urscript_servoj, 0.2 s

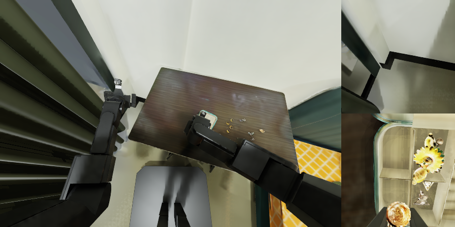R joints -18 15 61 -93 -38 -85 74, 411 -100 47, 3 -2 -100, -44 -90 0, 19. L joints 6 -9 0 86 -1 0 -36, 605 280 132, 83 11 -55, 2 -99 -17, 99. Torso joints 13. Base. Camera 215 27 643, 48 -1 -88, 1 -100 2
servoj([-0.3170, 0.2674, 1.0645, -1.6178, -0.6551, -1.4770, 1.2870]) # right
rq_move(206) # right
servoj([0.0979, -0.1564, 0.0072, 1.5064, -0.0132, -0.0036, -0.6257]) # left
rq_move(3) # left
set_torso([0.013])
set_base([0.000, 0.000, 0.0000])

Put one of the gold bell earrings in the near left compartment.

servoj([-0.3134, 0.2674, 1.0645, -1.6178, -0.6551, -1.4767, 1.2870]) # right
rq_move(212) # right
